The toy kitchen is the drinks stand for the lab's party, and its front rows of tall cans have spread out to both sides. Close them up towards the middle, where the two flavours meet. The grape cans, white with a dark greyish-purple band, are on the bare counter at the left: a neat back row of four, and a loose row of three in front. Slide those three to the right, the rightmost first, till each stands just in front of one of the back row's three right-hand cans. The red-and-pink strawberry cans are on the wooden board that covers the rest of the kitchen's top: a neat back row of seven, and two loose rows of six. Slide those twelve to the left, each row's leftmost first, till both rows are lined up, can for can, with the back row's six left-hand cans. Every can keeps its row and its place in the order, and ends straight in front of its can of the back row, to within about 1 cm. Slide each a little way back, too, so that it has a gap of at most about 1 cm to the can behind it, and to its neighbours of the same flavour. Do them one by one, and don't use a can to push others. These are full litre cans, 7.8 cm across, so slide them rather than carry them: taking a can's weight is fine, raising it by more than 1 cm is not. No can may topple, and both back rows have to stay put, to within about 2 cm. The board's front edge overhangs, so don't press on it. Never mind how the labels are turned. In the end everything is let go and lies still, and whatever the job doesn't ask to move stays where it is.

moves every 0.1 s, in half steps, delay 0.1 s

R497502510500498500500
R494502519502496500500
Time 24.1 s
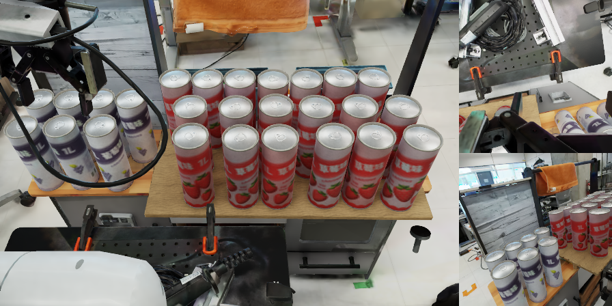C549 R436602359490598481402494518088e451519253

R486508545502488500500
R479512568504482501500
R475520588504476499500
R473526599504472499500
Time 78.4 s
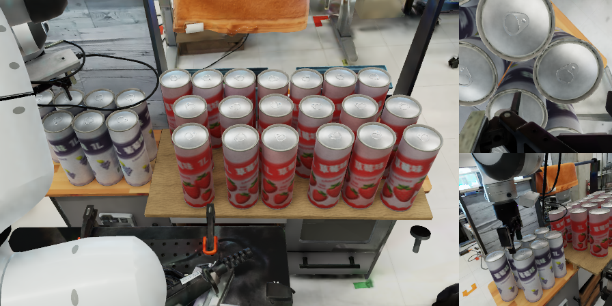C549 R386668437500600503427502432089e434542344

R567458466490518497500
R589460463490526497500
R608476461490534497500
R616488460492540497500
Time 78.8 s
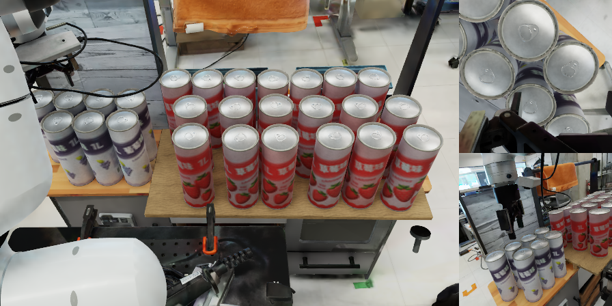C549 R393657437499600503422501437089e437536340

R600504458492538497500
R598518456492540497500
R598526458492542497500
R590532461492538497500
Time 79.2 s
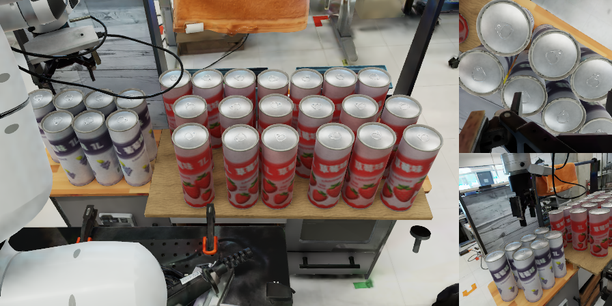C549 R407652436500600502412501452089e441531335

R595534466494538499500
R599536468494540499500
R591536469496538499500
R595536468496540498500
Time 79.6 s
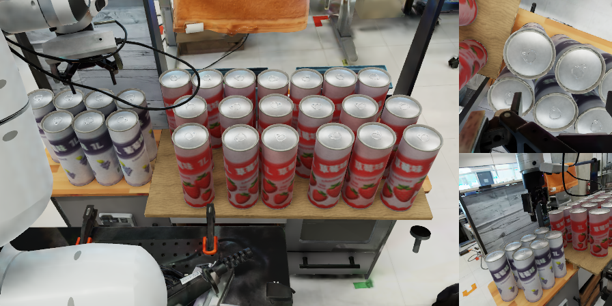C549 R420653435500600501405500468089e445529333

R595534468496542498500
R585534466496538499500
R589534467496540499500
R595536468496544499500
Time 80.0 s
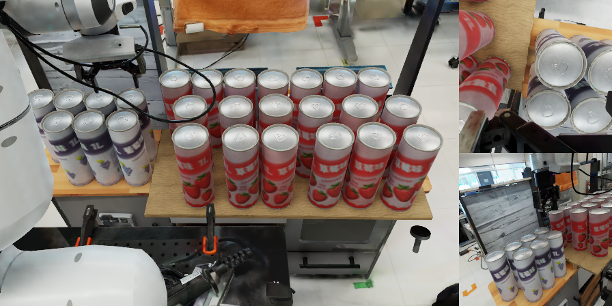C549 R432653434500600501401500486089e447528331

R583536468494538499500
R587536469494542499500
R589536469494544499500
R572534471496538499500
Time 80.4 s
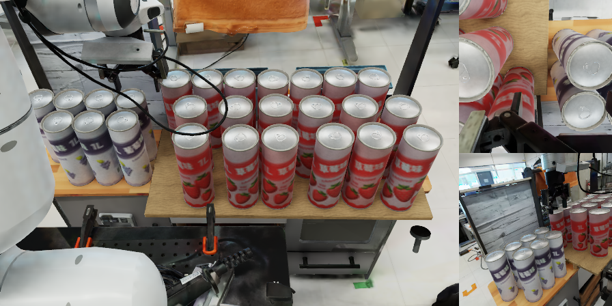C549 R445654433500600501400500505089e450527331

R578536470496540499500
R580536470496544499500
R562536470494536499500
R562536470494538499500
